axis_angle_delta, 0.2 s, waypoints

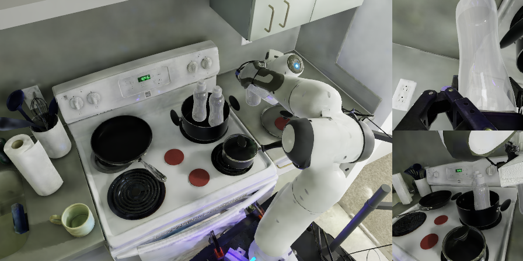R 526 -363 227, 65 -16 -74, 5 98 -17, 66. Camera -173 477 1147, 51 -39 -76, -61 -79 0

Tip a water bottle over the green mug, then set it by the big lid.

position: -0.3 0.3 0.0; rotation: 0.78 -0.05 0.62 0.6; gripper: 2.7
